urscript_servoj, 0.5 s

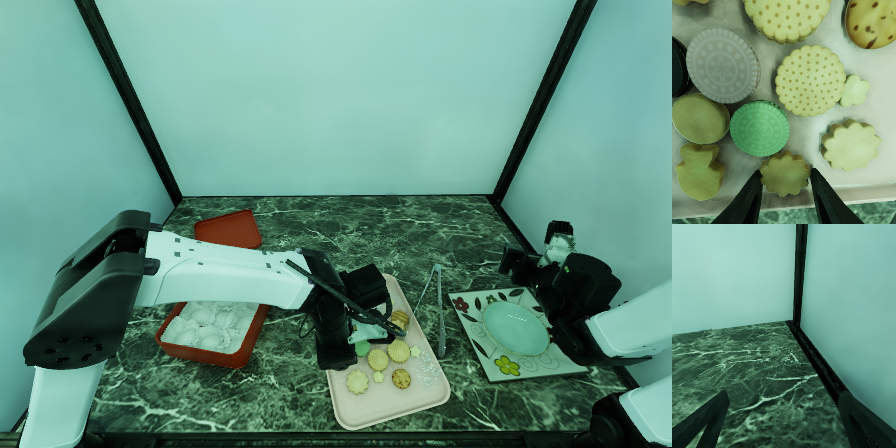R joints 4 89 9 72 15 3, 352 -434 123, 96 -24 -15, -24 -97 -2, 94. L joints -67 124 91 -50 2 16, 165 -1 20, 1 -12 -99, -99 -12 1, 45. Camera -87 1 580, 76 1 -65, 0 -100 -1
servoj([0.0629, 1.5509, 0.1575, 1.2518, 0.2625, 0.0483]) # right
rq_move(0) # right
servoj([-1.1678, 2.1710, 1.5856, -0.8786, 0.0372, 0.2811]) # left
rq_move(135) # left

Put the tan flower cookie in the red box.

servoj([-1.1666, 2.0509, 1.5820, -0.8815, 0.0400, 0.2818]) # left
rq_move(176) # left
